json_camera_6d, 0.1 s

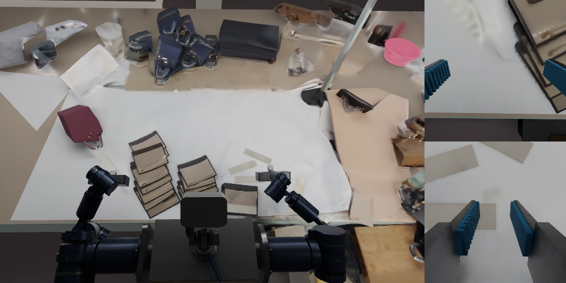R 301 180 1419, -4 5 100, 100 -3 4, 30. L -475 217 1287, -5 31 95, 100 2 5, 92. Camera 1350, 2 -55 -84
{"right": {"position": [0.301, 0.180, 1.419], "rotation": [-0.030, -0.999, 0.046, 0.999, -0.028, 0.038], "gripper": 0.030}, "left": {"position": [-0.475, 0.217, 1.287], "rotation": [0.004, -0.951, 0.309, 0.999, 0.020, 0.049], "gripper": 0.092}}

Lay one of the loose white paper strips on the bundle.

{"right": {"position": [0.299, 0.189, 1.437], "rotation": [-0.020, -0.998, 0.054, 0.999, -0.018, 0.035], "gripper": 0.030}, "left": {"position": [-0.475, 0.217, 1.287], "rotation": [0.003, -0.951, 0.310, 0.999, 0.020, 0.049], "gripper": 0.092}}
